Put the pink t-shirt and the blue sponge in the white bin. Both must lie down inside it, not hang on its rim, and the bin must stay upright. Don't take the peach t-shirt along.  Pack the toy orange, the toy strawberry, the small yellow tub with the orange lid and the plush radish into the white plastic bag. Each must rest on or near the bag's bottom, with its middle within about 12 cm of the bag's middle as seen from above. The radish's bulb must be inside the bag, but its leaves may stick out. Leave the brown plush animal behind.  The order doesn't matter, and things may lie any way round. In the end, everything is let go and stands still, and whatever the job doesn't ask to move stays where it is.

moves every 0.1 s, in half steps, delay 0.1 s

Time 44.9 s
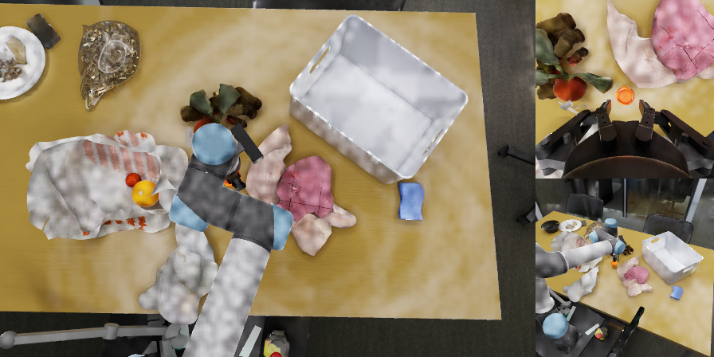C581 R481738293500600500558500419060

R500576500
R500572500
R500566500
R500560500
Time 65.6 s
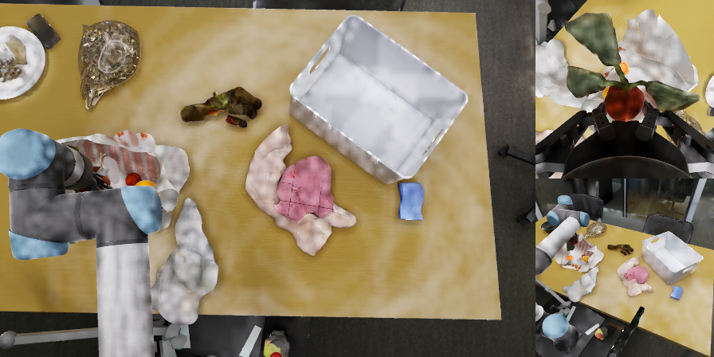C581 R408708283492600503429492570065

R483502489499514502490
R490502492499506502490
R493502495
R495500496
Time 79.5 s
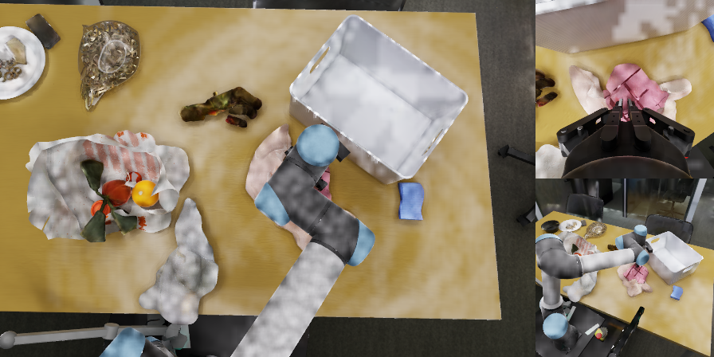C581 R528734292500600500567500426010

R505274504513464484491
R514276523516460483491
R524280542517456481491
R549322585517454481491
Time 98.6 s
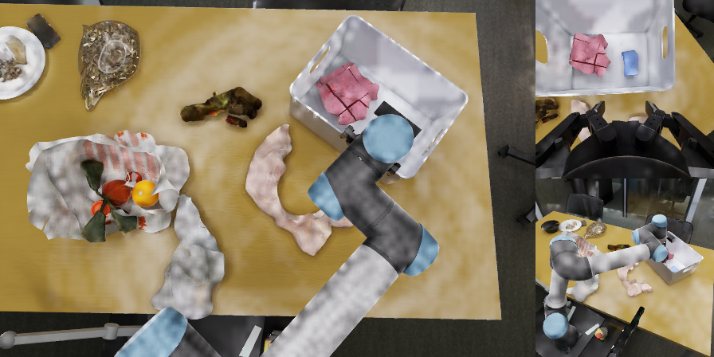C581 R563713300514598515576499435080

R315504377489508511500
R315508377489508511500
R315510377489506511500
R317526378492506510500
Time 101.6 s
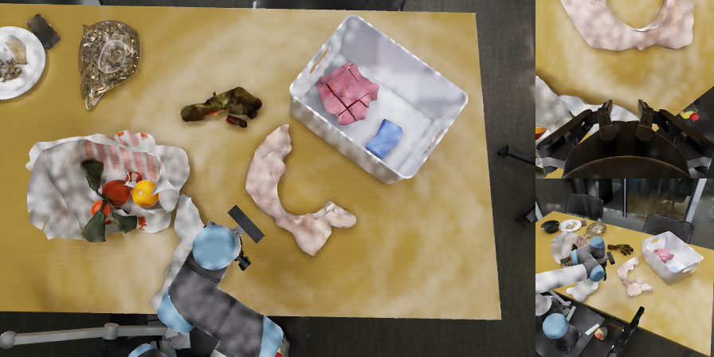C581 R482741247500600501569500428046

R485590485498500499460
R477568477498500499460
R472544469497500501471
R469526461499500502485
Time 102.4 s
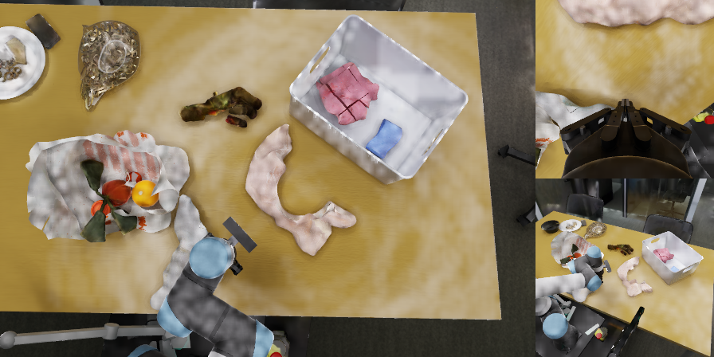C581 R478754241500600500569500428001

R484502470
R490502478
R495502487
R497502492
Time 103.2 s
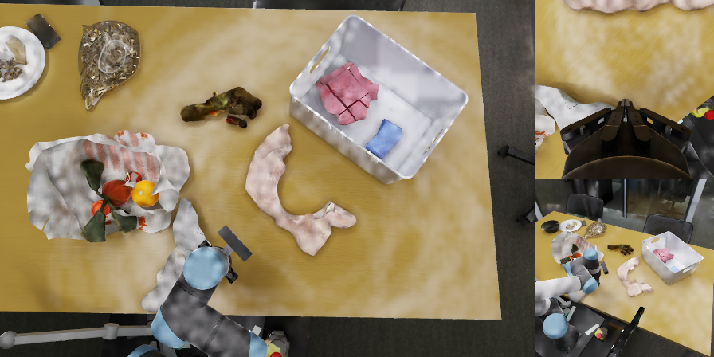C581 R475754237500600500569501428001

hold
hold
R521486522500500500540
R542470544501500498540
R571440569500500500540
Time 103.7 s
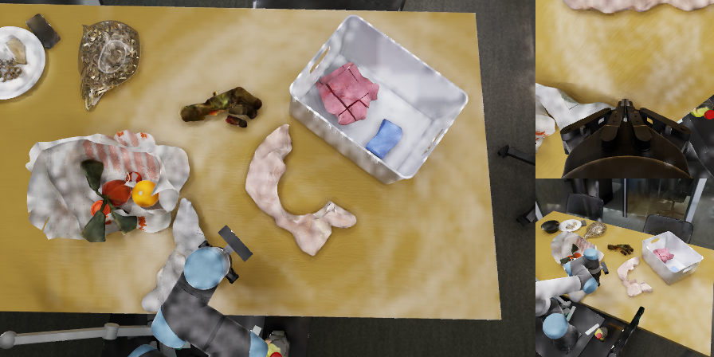C581 R476754237499600500569501428001

R591416588500500500540
R604392598498500499540
R611376603498500499540
R611368603500500500540
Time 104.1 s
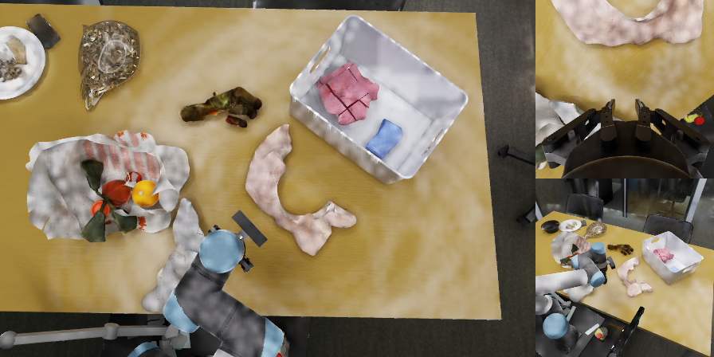C581 R485745247500600500569500428041

R610366600500500500540
R600376592500500500534
R591386583500500500520
R577404569500500500506
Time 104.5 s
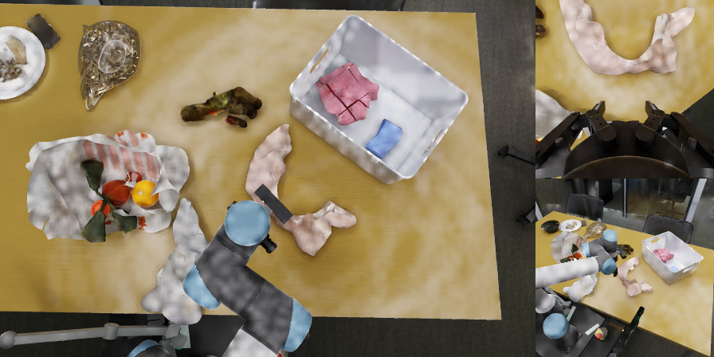C581 R498729258500600500569500428080

R566420560
R546444541
R530466528
R517482516
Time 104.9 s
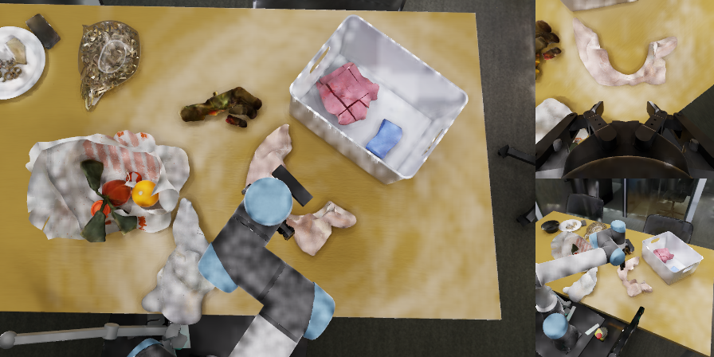C581 R506719266500600500569500428085

R509492510
R506496507
R503498503
hold
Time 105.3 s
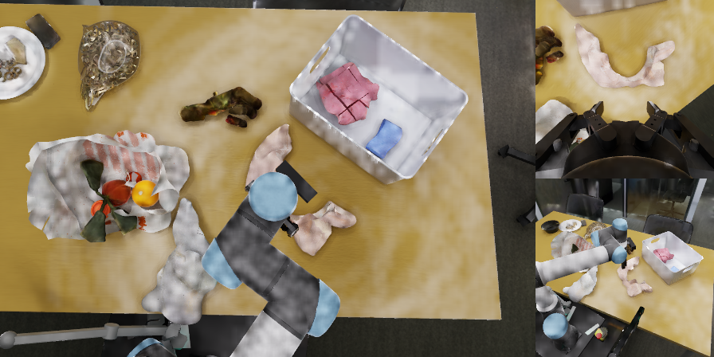C581 R507718267500600500569500428085

hold
hold
hold
hold
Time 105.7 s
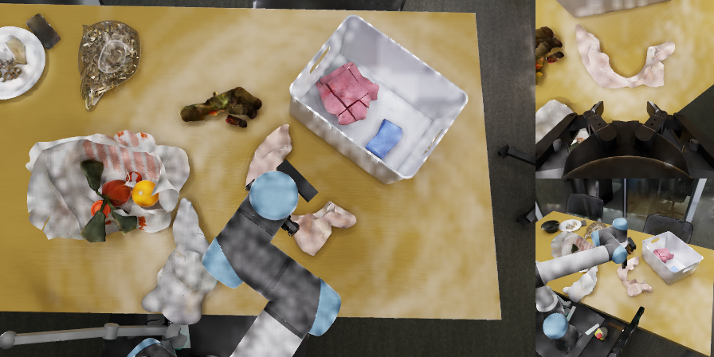C581 R508717267500600500569500428085

hold
hold
hold
hold
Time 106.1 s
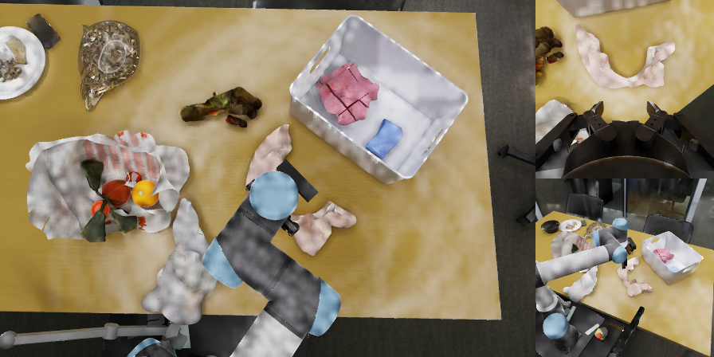C581 R508717267500600500569500428085

hold
hold
hold
hold
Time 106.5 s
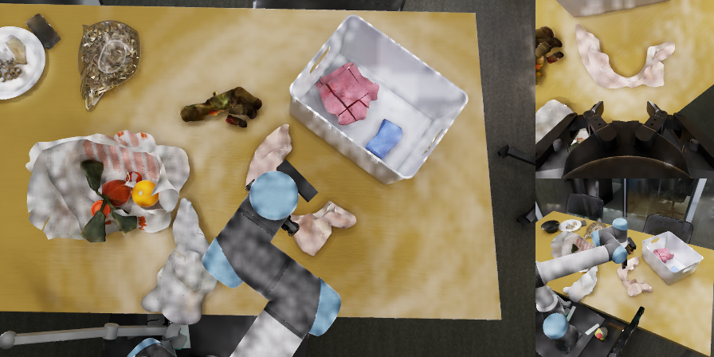C581 R508717267500600500569500428085

done
